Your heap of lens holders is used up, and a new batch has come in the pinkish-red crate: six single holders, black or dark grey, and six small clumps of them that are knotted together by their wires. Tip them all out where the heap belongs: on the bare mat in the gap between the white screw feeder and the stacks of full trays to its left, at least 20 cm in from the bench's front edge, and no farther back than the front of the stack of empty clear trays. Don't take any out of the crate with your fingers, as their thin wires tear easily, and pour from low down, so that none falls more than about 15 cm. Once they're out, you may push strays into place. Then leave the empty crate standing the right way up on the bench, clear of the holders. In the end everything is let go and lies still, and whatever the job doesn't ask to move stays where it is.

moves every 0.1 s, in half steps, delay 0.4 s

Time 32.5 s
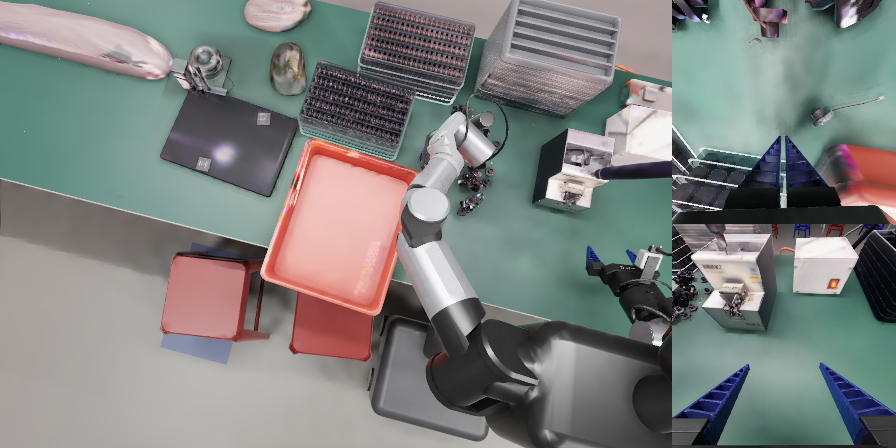C581 R685773279506561579600501491104e669726160 L566791345491599513482511402008e545696284

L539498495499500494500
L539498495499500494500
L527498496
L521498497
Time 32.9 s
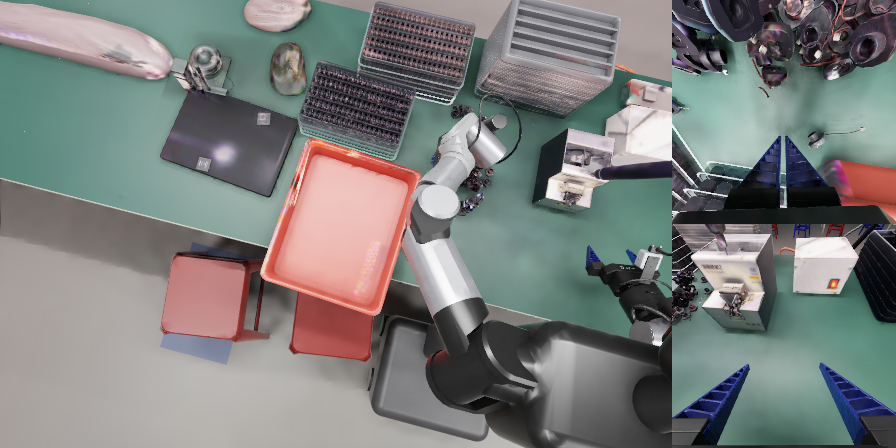C581 R685773279506561579600501491104e669726160 L576791343495599512482511402008e549696285

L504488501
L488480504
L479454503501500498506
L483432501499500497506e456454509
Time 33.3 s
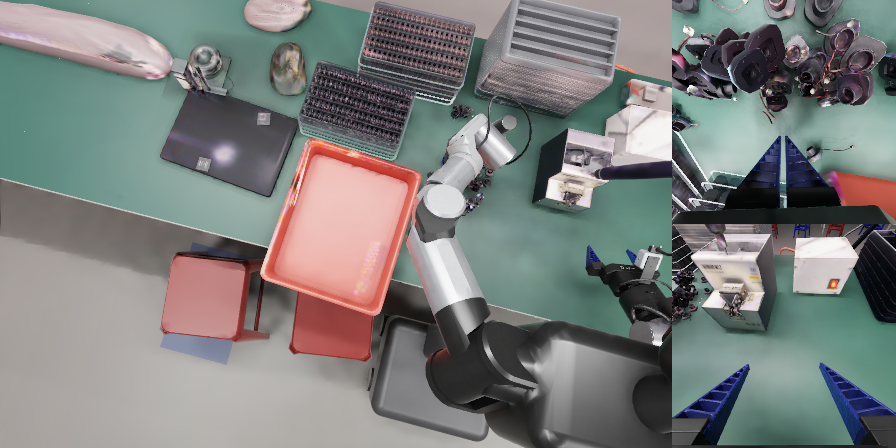C581 R685773279506561579600501491104e669726160 L583791342497599512482511402008e550695285

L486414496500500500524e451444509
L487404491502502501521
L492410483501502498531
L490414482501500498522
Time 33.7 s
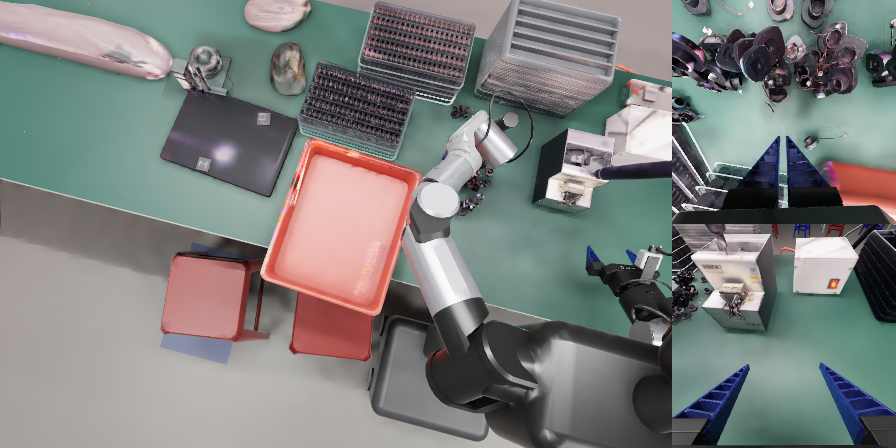C581 R685773279506561579600501491104e669726160 L580785342498599511482511402012e547692285

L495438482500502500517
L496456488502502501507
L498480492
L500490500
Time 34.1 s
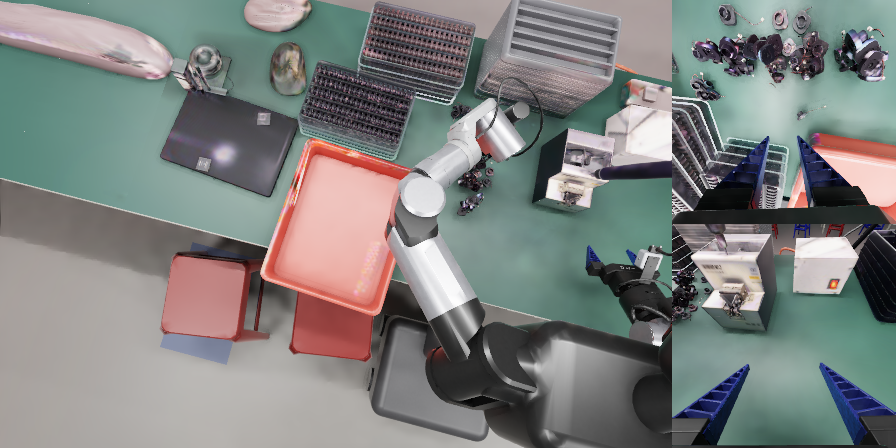C581 R685773279506561579600501491104e669726160 L577765339498599511483510402053e537682286

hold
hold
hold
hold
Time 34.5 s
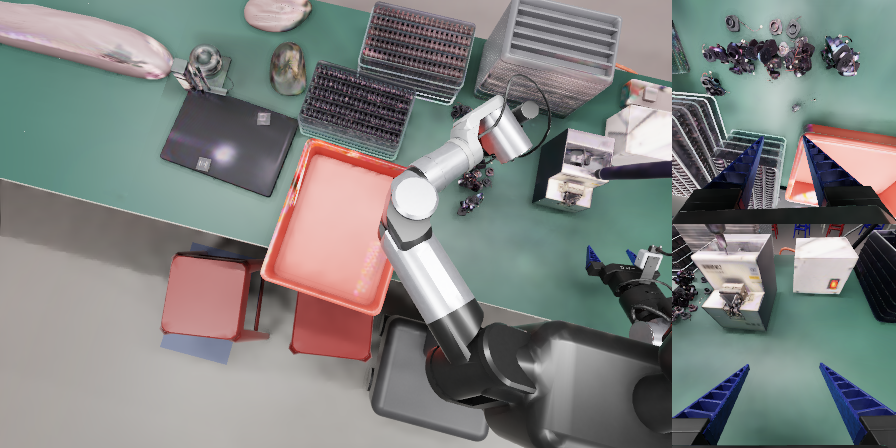C581 R685773279506561579600501491104e669726160 L576760337497599512482511402059e533678286

L493508496499486497485
L487520491502470494485
L477536485502466494476
L474546481501466496484
L474556481501466496477
L476562482502466494484
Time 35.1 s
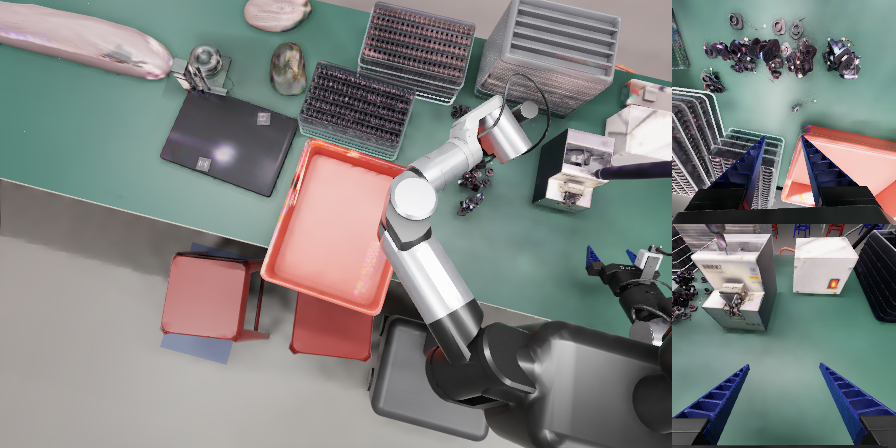C581 R685773279506561579600501491104e669726160 L576760337498599512490511401050e533678285

L478566483499466494491
L483566486499468494500
L493570493499478497500
L494572494500486500500
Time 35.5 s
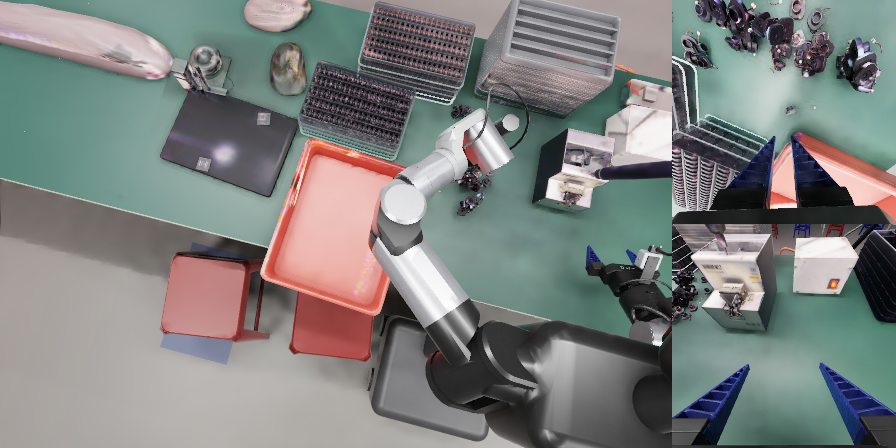C581 R685773279506561579600501491104e669726160 L571771333500599513520513403017e529683282

L498556496500494500500e514540490
L496542499e510532492
L503526502
L507514504
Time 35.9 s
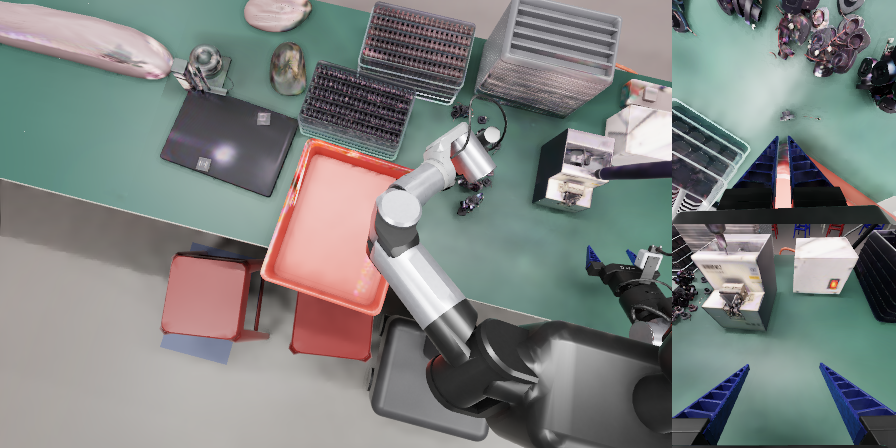C581 R685773279506561579600501491104e669726160 L569783332500599513535512407016e529689281

L516508505
L522502510
L528500511
L527500513
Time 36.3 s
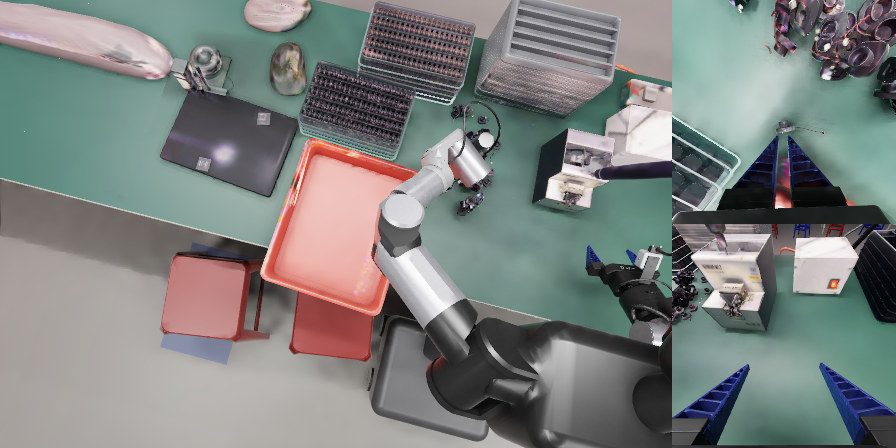C581 R685773279506561579600501491104e669726160 L569791332500599512537512408016e532695280

L529502514
L529502514
L527500513
L526500512
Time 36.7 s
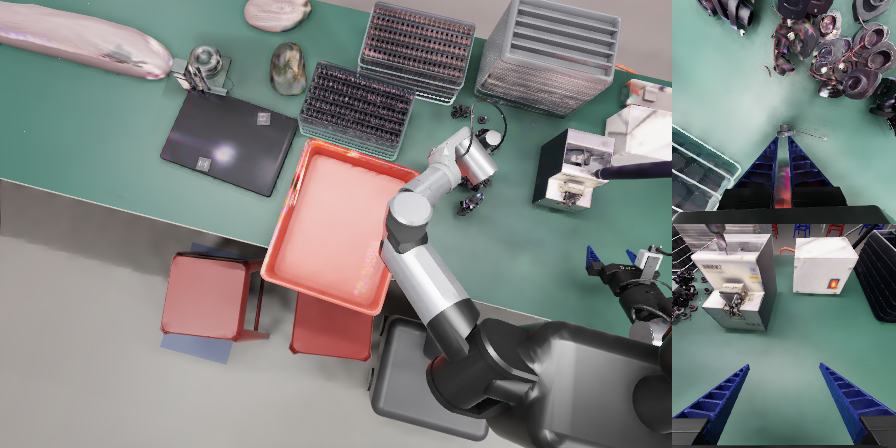C581 R685773279506561579600501491104e669726160 L575791334500599513537512408016e537696281

L521500512
L521502509
L503494502
L488484497
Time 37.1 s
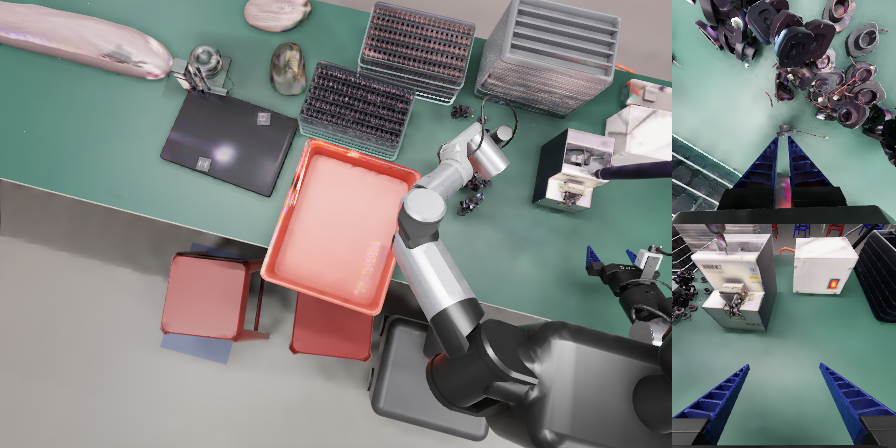C581 R685773279506561579600501491104e669726160 L581791336500599513537512408016e543696283

L480456494
L482434491
L484414495501500498519
L484406495501500498519
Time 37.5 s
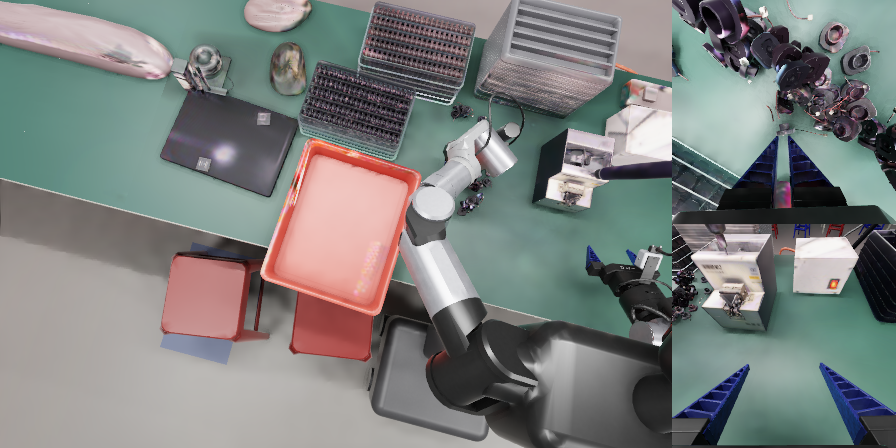C581 R685773279506561579600501491104e669726160 L583790337500599513537512408016e545696284

L488410497501502498531
L491418496500502500522e473474497
L492442497502500501517e483486496
L494464498501500498507
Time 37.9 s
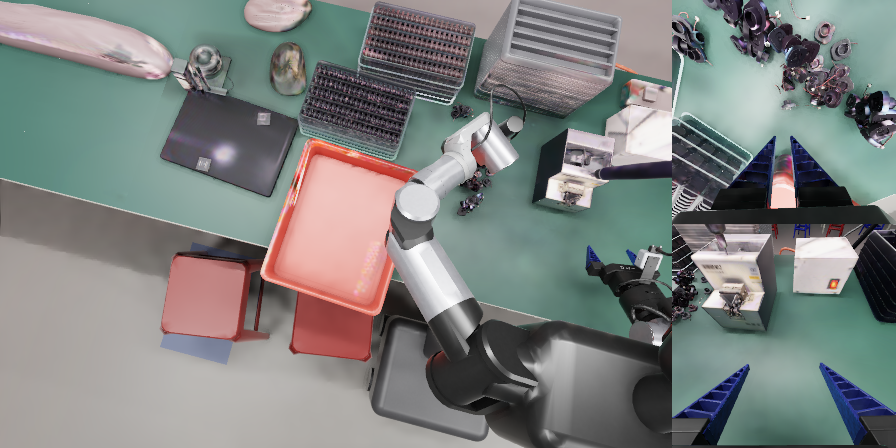C581 R685773279506561579600501491104e669726160 L579776335500599512538511408028e537689284

L495484497
L497494501
hold
hold
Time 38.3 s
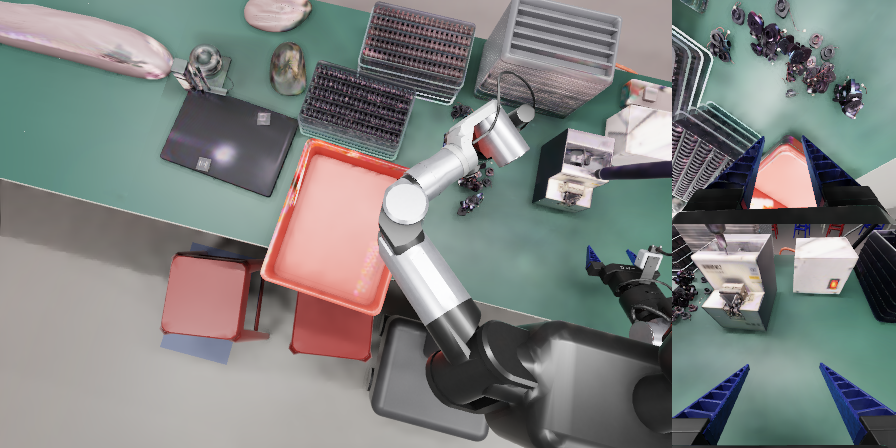C581 R685773279506561579600501491104e669726160 L577760334500599513537512408059e532683284

hold
hold
hold
hold
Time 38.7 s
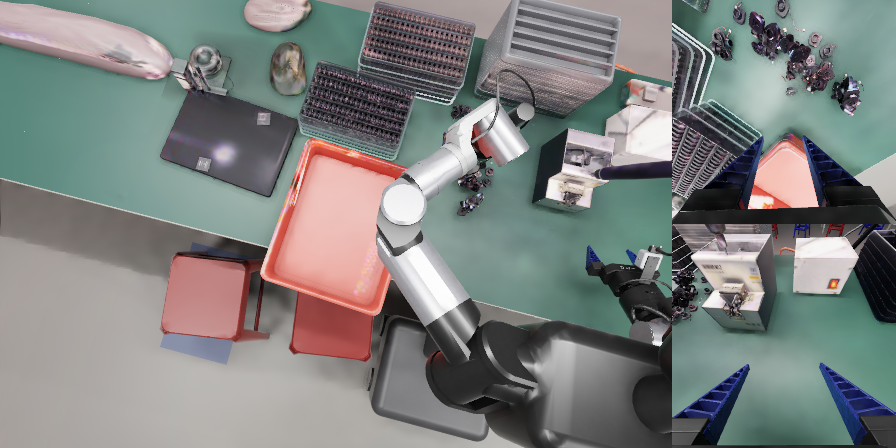C581 R685773279506561579600501491104e669726160 L576760334500599513537512408059e531683284

hold
hold
hold
hold
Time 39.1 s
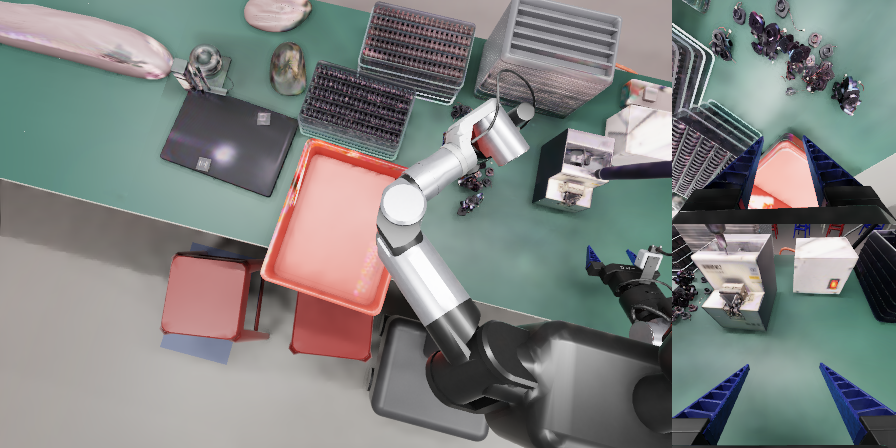C581 R685773279506561579600501491104e669726160 L576760335500599513537512408059e531683284

hold
hold
hold
hold
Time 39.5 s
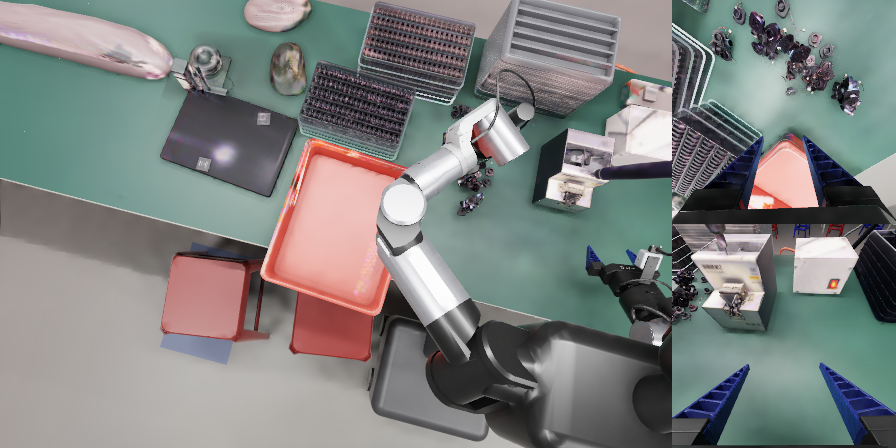C581 R685773279506561579600501491104e669726160 L576760335500599513537512408059e531683284

done
